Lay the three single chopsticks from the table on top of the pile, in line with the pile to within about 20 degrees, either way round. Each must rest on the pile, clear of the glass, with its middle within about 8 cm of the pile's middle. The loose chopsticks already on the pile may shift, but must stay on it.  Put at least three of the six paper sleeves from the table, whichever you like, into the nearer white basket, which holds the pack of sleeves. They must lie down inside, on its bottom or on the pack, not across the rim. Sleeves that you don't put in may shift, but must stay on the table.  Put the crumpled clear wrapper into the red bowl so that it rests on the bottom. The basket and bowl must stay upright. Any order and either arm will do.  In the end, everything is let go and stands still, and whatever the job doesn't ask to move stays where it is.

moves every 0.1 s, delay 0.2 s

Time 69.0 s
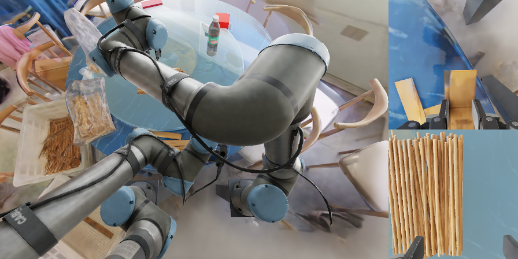C571 R450647375501600499506499400088 L510674279500600500474500404030

R512498499500497500500 L487499504500496500490
R525496498500495500500 L475499509500491500490
R548492497500490500500 L454497517500483500490
R561490497500488500500 L442496521500479500490
R572489496500486500500 L432494524500476500490
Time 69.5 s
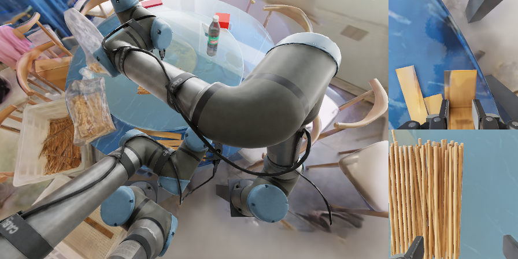C571 R456646374501600499510499401088 L504673281500600500481500402030

R572489496500486501500 L431495524500476500490
R573489495500486501500 L431495524500475500490
R573488495500485500500 L430495523500475500490
R572488495500485500500 L430495521500475500490
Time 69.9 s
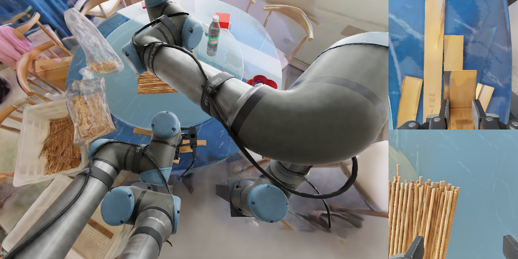C571 R481642372501600500527499404088 L480671290500600500511500401030

R573489495500485500500 L429496519500475500490
R573489495500486500500 L429496515500475500490
R573489495500486500500 L428496512500475500490
R573489495500486500500 L427496508500475500490
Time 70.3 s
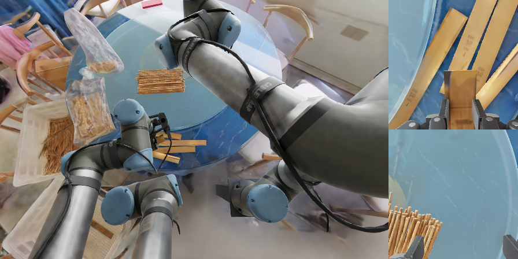C571 R508638370500600500545500411088 L453670298500600500542500409030

R573490494500486500500 L426497505500475500490
R572490494500486500500 L426497498500475500490
R571490494500486500500 L427497493500475500490
R557491496500488500500 L429499484500475500490
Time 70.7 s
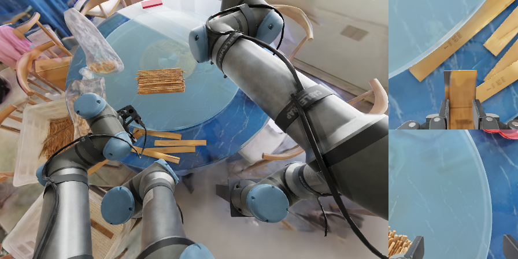C571 R535634368500600500560500420088 L426668301500600500569500427030

R544493496500491499500 L430500478500475500490
R522497498500496499500 L433502470500475500490
R510499499 L435503466500476500490
L438507461500476500490
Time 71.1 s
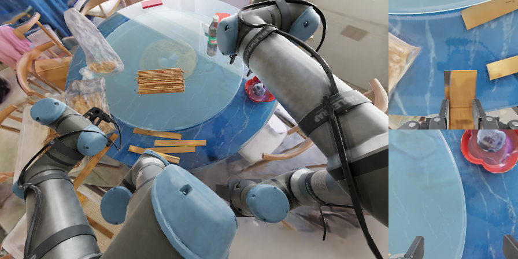C571 R554631366501600500571500430088 L400668295500600500588501453030

L440508457500476500490
L445511452500476500490
L448512450500476500490
L452515446500477500490
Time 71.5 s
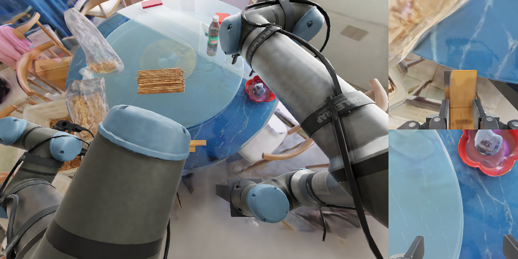C571 R555630366501600501571500430088 L377670281499600500598501482030

L455516444500477499490
L459518441500477499490
L461520441500477500490
L463522440500477500490
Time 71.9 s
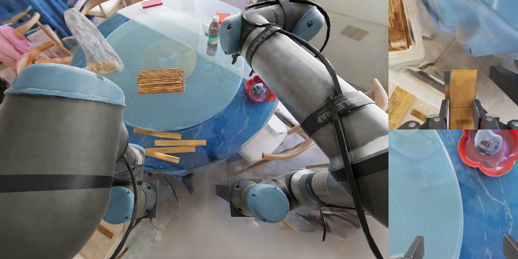C571 R556630366501600501571500430088 L360676261500600500599500512030

L464523440500477500490
L465524439500477500490
L466525439500477500490
L468526439500477500490
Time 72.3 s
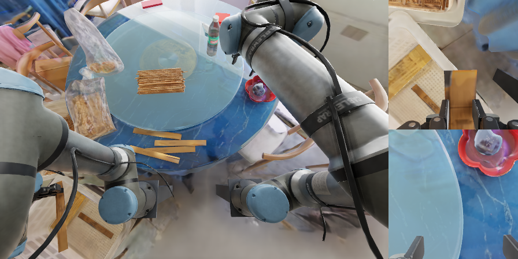C571 R556631366501600500571500430088 L346684239500600500591500540030

L468527439500476500490
L470528438500476500490
L470528438500477500490
L471531439500477500490
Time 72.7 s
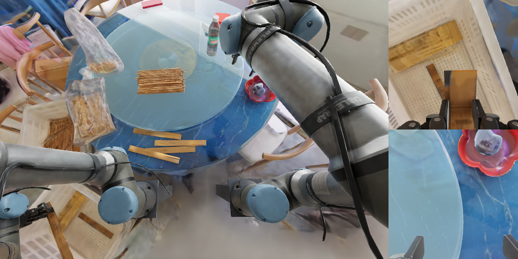C571 R556631366501600500571500430088 L333693217499600500575501566030

L472533440500477500490
L478546452501482500490
L483557463501488500490
L492569482500495499490
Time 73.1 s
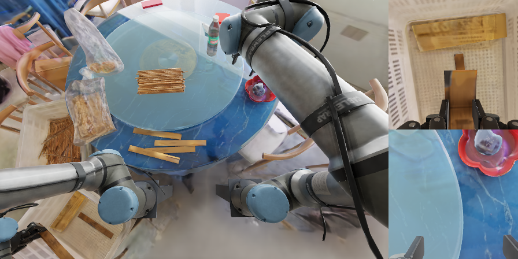C571 R556631366501600500571500430088 L322705195499600500553501585030

L497572491
L501575499
L500575500
L501572501
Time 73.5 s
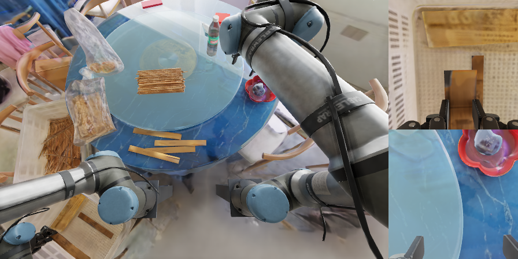C571 R556631366501600500571500430088 L319729187500600499547501588030

L501571501
L501555501
L501541501
L501525501
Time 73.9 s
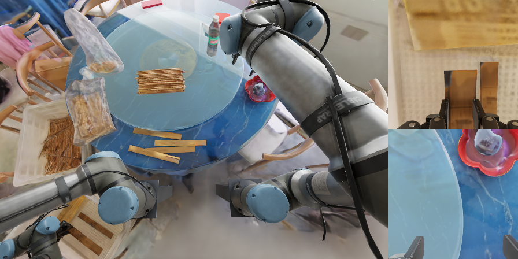C571 R556631366501600500571500430088 L319755187500600499547500588030

L501522501
L500512500501500500526
L500506500501500500526
L500501500500500500526
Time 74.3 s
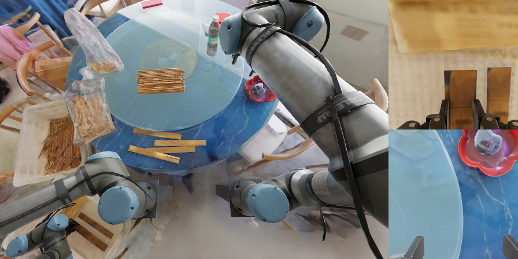C571 R556631366501600500571500430088 L319765187500600500547500588030

L501500500500500500520
L501500500500500500507
hold
hold
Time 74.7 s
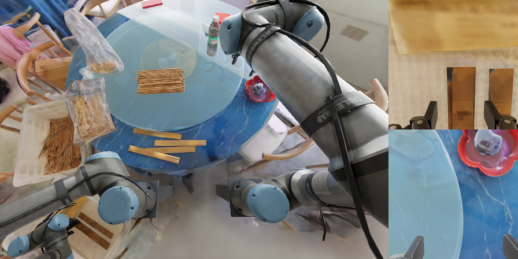C571 R556631366501600500571500430088 L319766187500600500547500588056

hold
L500488500
L500475500
L500452500
L499438500
